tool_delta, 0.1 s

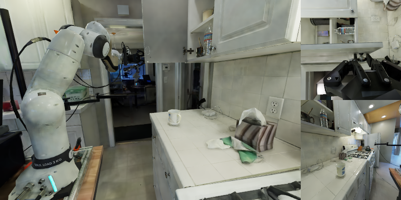R -14 -118 1028, 97 1 -24, -1 100 2, 31. Camera 382, -1 22 98, 100 4 0

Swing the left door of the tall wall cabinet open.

R494499502501503498488
